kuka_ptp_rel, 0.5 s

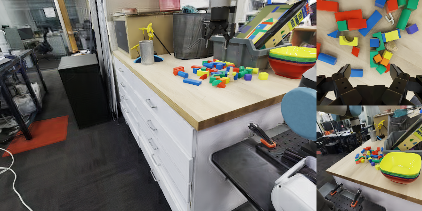R joints -194 -87 104 -107 -90 48, 516 14 164, 0 0 -100, -88 -47 -1, 73. Camera -101 582 303, 81 -34 -47, -42 -91 -6

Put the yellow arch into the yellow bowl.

PTP_REL {A1 2.07, A2 11.11, A3 -5.14, A4 -5.77, A5 -0.40, A6 6.59}
GRIP(73.3)
